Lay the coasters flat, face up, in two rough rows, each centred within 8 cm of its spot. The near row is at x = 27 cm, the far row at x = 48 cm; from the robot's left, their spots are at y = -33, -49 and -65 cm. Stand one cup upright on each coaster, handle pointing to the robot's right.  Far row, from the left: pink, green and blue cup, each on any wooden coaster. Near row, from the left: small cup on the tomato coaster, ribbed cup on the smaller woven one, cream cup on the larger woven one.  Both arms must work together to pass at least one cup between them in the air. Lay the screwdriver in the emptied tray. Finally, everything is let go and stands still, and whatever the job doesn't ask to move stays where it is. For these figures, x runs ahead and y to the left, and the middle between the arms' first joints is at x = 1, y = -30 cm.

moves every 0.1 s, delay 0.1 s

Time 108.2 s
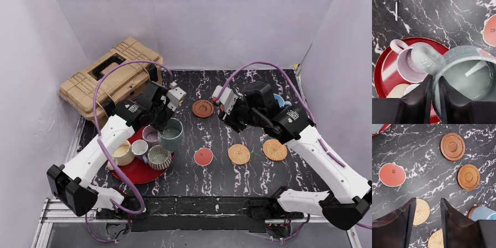C559 R526666356440562550540469586034 L478685363533581549573511432007

R422514483503455502500 L588495529509550491494
R437533488500466502500 L574496521506542491494
R462543492494480500500 L552495517504528492494
R479548494490490497500 L536495514503518493494
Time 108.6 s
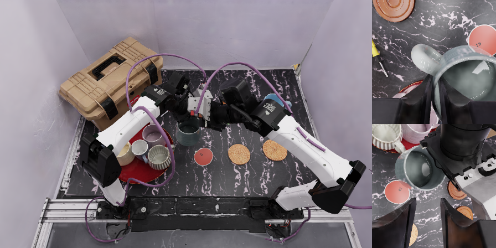C559 R508667353427561531507462592034 L498694373550582528538509408007

R485537495489493498500 L524489507503511493494
R487527494491494499500 L519484503503507492494
R486519494492493501500 L518478501503506491494
R487519494492493501500 L519476501504505490494
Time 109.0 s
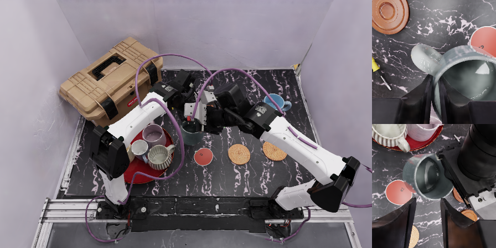C559 R507673353428563528504463593034 L501698375550584523530508405007

R487520493491493500500 L519476502504505490494
R488519492491493500500 L519478501504505490494
R488517492492493500500 L517479502504504491494
R491511491493494501500 L514484502503503493494
